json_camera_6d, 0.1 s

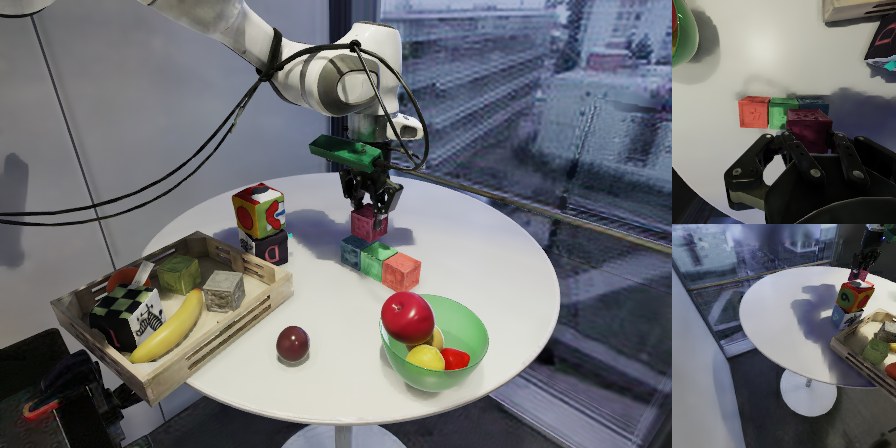R 64 -9 784, 0 88 48, -72 -34 60, 46. Camera 483, 0 -88 -48
{"arm": {"position": [0.064, -0.009, 0.784], "rotation": [-0.691, 0.347, -0.634, -0.723, -0.336, 0.604], "gripper": 0.046}}

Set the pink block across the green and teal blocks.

{"arm": {"position": [0.066, -0.008, 0.785], "rotation": [-0.692, 0.344, -0.634, -0.722, -0.330, 0.609], "gripper": 0.006}}
